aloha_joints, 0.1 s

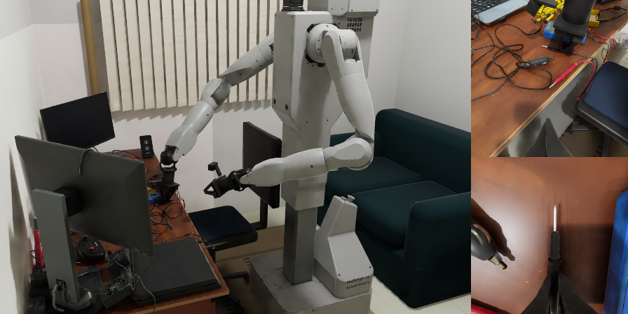R joints -52 -23 92 50 -83 -45 -10, 644 -135 14, 15 7 -99, 41 -91 0, 7. L joints 0 34 -35 -92 20 10 17, 510 79 133, 58 -66 -47, -75 -66 0, 0. Torso joints -146. Base. Camera 958 1634 876, -33 -88 -34, -94 35 0
[-0.005, 0.594, -0.607, -1.609, 0.350, 0.171, 0.295, 0.00, -0.902, -0.405, 1.598, 0.867, -1.454, -0.785, -0.179, 0.08, -0.146, 0.000, 0.000, 0.000]

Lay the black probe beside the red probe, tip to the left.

[-0.005, 0.594, -0.607, -1.609, 0.350, 0.171, 0.295, 0.00, -0.905, -0.415, 1.607, 0.889, -1.444, -0.788, -0.160, 0.02, -0.146, 0.000, 0.000, 0.000]
